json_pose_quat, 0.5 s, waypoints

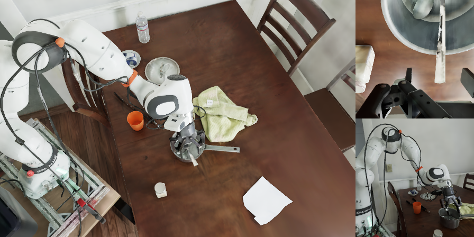R 397 -444 127, -31 -46 -83, 83 -56 0, 70. Camera 109 -629 1123, 34 30 -89, 64 -76 0
{"arm": {"position": [0.397, -0.444, 0.127], "rotation": [0.137, 0.847, 0.447, -0.254], "gripper": 0.070}}

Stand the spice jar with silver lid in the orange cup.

{"arm": {"position": [0.218, -0.436, 0.163], "rotation": [0.002, 0.895, 0.447, -0.003], "gripper": 0.078}}
